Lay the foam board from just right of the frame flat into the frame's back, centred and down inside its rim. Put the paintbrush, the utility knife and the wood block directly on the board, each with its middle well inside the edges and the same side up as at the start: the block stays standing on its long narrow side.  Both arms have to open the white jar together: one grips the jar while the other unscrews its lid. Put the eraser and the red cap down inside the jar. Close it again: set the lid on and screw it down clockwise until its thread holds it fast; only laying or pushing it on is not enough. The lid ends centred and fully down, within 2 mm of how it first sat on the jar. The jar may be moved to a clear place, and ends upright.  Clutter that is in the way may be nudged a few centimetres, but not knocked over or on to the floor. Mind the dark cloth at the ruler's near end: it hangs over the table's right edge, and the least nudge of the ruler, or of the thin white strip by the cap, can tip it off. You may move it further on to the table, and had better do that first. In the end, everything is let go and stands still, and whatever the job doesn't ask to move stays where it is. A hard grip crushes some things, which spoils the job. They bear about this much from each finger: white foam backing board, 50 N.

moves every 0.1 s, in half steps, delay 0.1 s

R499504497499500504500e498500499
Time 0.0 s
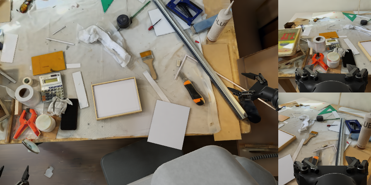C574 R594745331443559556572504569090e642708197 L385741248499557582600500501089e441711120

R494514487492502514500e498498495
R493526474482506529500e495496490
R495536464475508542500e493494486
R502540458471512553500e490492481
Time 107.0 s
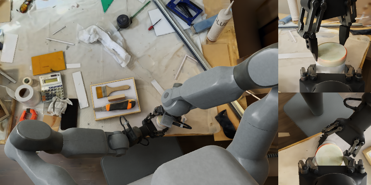C574 R527784298499600500406500534075e579631302 L530795300575548546553500415071e409696264

R503510499
R503510499
R503508499
R502506501
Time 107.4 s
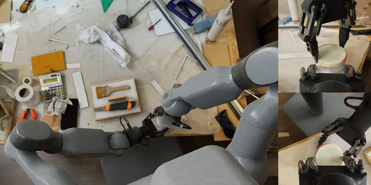C574 R527785298499600500406500534075e579632303 L530795300575548546553500415071e409696264

R502504501
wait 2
R502502501500542500490
R502502501500582500490
R500500500500590500490
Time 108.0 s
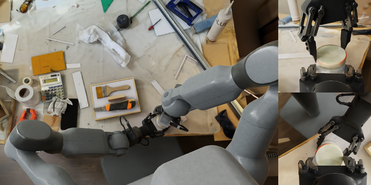C574 R528786298500600500415500553075e580633304 L530795300575548546553500415071e409696264

R500502500500590500490e516518513
R498500499500592500490e508510507
R500500500500590500490
R498500499500586500490
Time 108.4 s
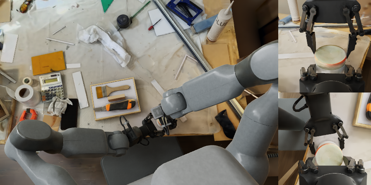C574 R528786298500600500470500595075e583637307 L530795300575548546553500415071e409696264

R498500499499582502490e473478487
R497500501499568502490e446454474
R500498504503558499490
R500498504503548499490
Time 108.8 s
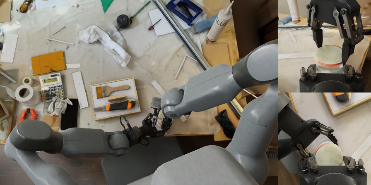C574 R528786298500600500526501596075e580635306 L530795300575548546553500415071e409696264

R499498504500542500490e466476482
R498498506500524500490e472480485
R499498508503506499490
R500498506
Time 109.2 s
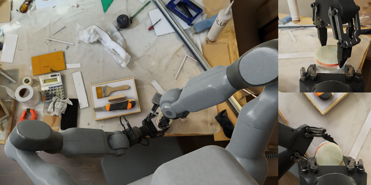C574 R528786297500600499548501588075e575632304 L530795300574548546553500415071e409696264

R500498506
R500498506
R500498506
R500498506
R500498506
R500500506502500501515 L501500498500500500519
R499500504502500501515 L501500498500500500518
